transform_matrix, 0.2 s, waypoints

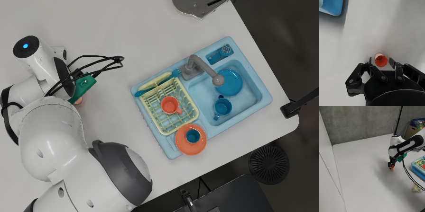R 676 76 41, -13 -5 -99, -33 94 0, 67. Camera 284 -49 1097, 22 -11 -97, -45 -89 0
matrix: -0.936 -0.329 -0.125 0.676 -0.326 0.944 -0.047 0.076 0.133 -0.003 -0.991 0.041; gripper: 0.067

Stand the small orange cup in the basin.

matrix: -0.939 -0.326 -0.115 0.675 -0.323 0.946 -0.041 0.077 0.122 -0.001 -0.993 0.040; gripper: 0.066
